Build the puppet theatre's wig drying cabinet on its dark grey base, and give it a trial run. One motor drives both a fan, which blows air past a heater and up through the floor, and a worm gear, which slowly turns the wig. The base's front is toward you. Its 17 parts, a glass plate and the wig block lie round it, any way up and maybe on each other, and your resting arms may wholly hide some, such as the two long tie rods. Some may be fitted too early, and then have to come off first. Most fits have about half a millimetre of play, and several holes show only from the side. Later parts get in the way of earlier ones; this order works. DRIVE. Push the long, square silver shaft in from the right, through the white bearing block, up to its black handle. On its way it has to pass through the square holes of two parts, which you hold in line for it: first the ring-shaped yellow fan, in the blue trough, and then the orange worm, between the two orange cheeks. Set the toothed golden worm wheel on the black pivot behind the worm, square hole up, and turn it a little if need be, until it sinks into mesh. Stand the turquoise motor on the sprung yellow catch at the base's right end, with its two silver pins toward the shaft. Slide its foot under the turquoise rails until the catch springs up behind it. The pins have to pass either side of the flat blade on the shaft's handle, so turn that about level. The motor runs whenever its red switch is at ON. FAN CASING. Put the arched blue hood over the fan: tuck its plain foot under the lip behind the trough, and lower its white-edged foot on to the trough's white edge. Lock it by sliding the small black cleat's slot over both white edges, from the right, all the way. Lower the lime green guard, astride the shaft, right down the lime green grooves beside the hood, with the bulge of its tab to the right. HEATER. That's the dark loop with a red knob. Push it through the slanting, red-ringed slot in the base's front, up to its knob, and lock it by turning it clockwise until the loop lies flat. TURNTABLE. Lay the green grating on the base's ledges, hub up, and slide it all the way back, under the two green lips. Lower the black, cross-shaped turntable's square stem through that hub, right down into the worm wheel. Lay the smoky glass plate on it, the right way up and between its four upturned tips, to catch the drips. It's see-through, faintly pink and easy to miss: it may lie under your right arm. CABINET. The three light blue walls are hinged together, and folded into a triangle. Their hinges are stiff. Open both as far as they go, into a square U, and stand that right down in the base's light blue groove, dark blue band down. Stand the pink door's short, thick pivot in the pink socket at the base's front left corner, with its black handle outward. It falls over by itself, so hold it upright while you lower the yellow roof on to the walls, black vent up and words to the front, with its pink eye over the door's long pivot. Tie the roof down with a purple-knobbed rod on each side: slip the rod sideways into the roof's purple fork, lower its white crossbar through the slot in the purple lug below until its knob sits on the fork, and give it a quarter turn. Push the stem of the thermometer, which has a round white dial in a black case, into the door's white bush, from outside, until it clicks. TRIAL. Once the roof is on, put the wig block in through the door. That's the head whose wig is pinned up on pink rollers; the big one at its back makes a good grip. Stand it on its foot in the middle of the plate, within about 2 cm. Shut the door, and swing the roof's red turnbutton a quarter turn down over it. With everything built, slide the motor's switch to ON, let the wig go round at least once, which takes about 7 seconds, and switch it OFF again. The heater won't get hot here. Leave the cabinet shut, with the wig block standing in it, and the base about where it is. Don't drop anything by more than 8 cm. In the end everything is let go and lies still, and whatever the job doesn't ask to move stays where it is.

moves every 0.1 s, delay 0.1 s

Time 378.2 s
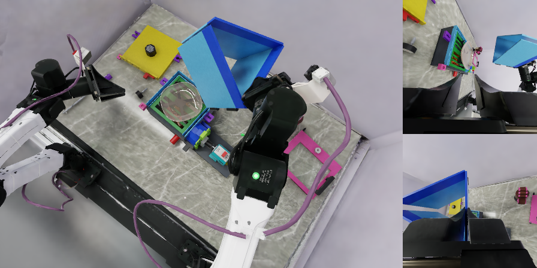C575 R538618311525534591572557459005 L440669328589527538534407487034

R449504493509491530495 L519479494493497472500
R450507493510491530495 L515480497494497475500
R450509493510491530495 L511482500495496479500
R452516493511492529495 L506485502497496485500
R453520494512492528495 L503487501499497490500
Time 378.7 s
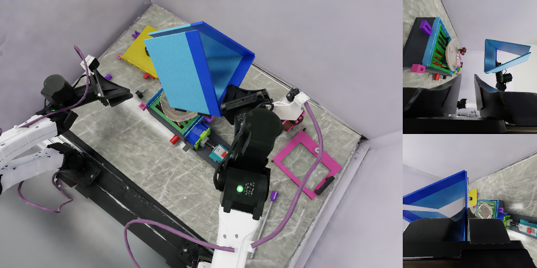C575 R524622308510531594553579468005 L446666326592507538509400498034

R463516496510494522495 L502491501500498494500
R468519497510495518495 L501497500499499496500
R473520498511495516495
R472529495511496516495 L502504499
R477521495508496512495 L501505499
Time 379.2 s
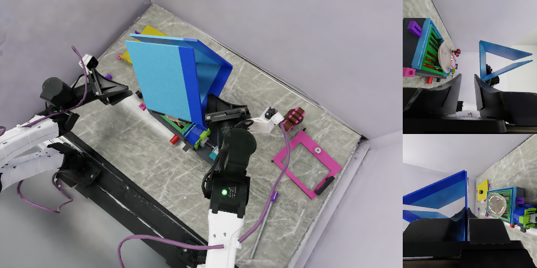C575 R512634307499523597531593479005 L447662326592499540500400498034

R477520496508496512495 L501503500
R478520496510496512495
R476530494510496513495
R479528494507496511495
R479525495507497510495
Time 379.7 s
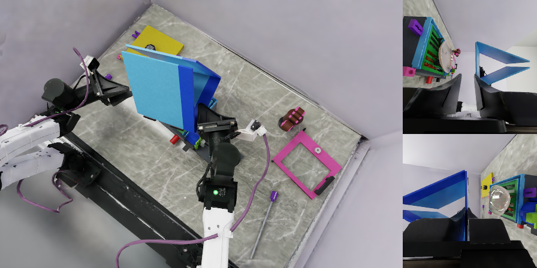C575 R505647305494516599518597486005 L447662326591499540500400499034

R481521497508497510495
R482529497506497510495
R484535498503498509495
R488531498502499508495
R490523498502499506495
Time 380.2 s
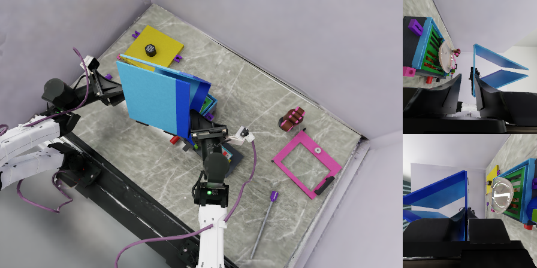C575 R500654305490507599509599494005 L447662326591499540500400499034

R491519497502499505495
R492519497501499505495
R492522496500499504495
R491525496498499504495
R492525496498499504495
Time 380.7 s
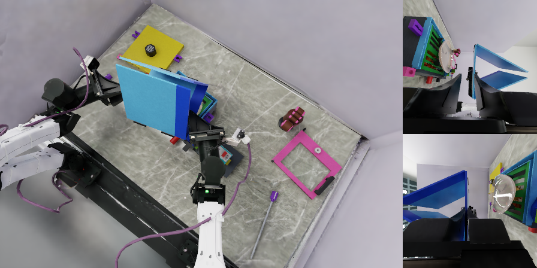C575 R498656305489501599504600499005 L447663326591499540500400499034

R492525496498500504495
R494523496498500503495
R495521496497500502495
R496518496497500501495
R496517497496500501495
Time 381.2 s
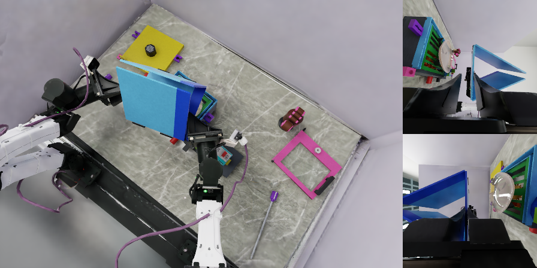C575 R497659304489499599501600501005 L447663326591499540500400499034

R496519497496499501495
R495520497495499501495
R496518497496499501495
R497513498496499500496
R499506499
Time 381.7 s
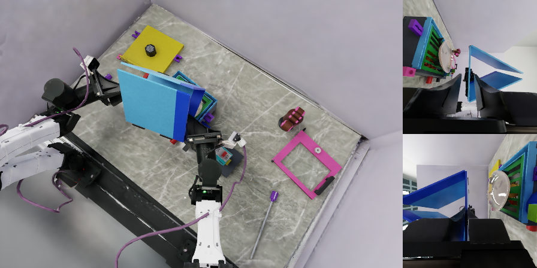C575 R496662304489502599500600498005 L447663326591499540500400499034

hold
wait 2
L508501497500500500491
L515502494499500500491
L521501492499500500494
L522500494
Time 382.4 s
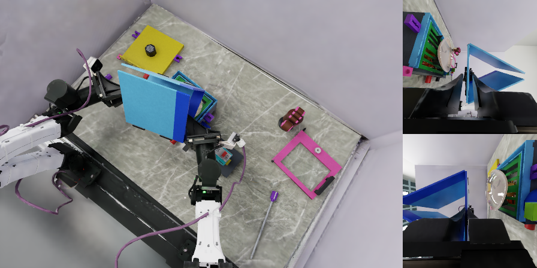C575 R496663304489502599500600498005 L450663324592500538500400500026

L521498497500497499500
L520497499501496499500
L513493502502496498500
L512489503503496497500
L511486504504496496500
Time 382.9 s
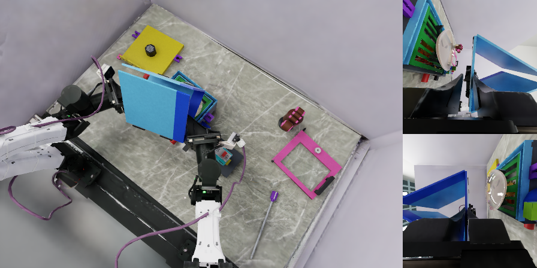C575 R496664304489503599500600497005 L458667320593504537503400504026

R500498500 L513485502504497496500
R500497500 L510484503504497496500
R500496500 L509482503505498496500
R500495500 L509481504505498496500
R500495500 L511481503505498496500
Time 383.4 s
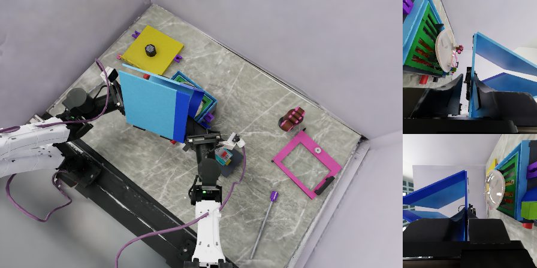C575 R496664304489504599501600496005 L461668319592504539503400504026

R500495500 L511481502505498496500
R500495500 L511481502505498496500
R500495500 L508481504505499496500
R500495500 L506481505505499495500
R500495500 L504481505505499495500
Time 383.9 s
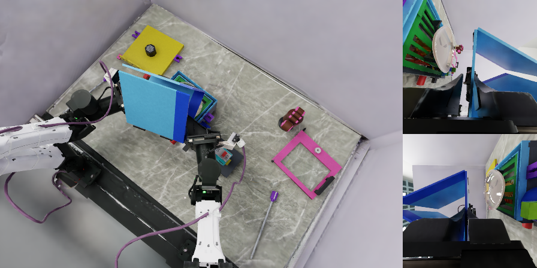C575 R496664304489504599501600496005 L464668317592505539504400504026

R500496500 L503481505505499495500
R500496500 L502481504505499496500
R500496500 L502481504504499496500
R500496500 L502483504504499496500
R500498500 L501486502503499497500
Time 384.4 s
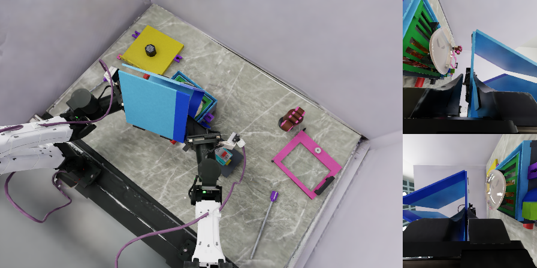C575 R496664304489503599501600497005 L465666318592503540502400502026

L500492500502500498500
L500496499
L500497499
L500497499
L500498499
